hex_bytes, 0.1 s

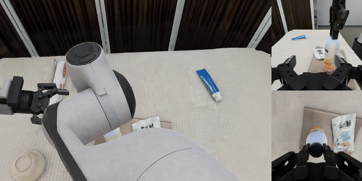R -91 657 280, 3 100 0, 100 -3 6, 29. L -235 669 343, 96 27 6, 6 0 -100, 85. Camera 878, 0 86 51, 100 0 0

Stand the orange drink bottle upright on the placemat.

8017FF804800800800D83800800800800800800000
